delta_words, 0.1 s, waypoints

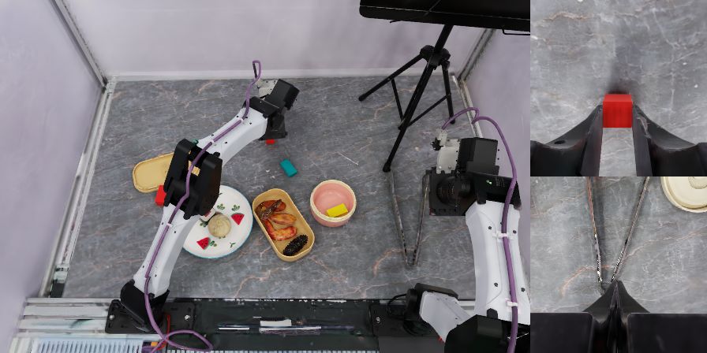R 348 813 379, 1 88 47, 100 0 -1, 0. L -15 940 677, -7 81 59, 99 0 11, 25. Camera 969, -3 87 49, 100 3 0

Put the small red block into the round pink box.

R right 0 tipaway 0 L right 22 up 55 near 26 tipaway 0 close 25
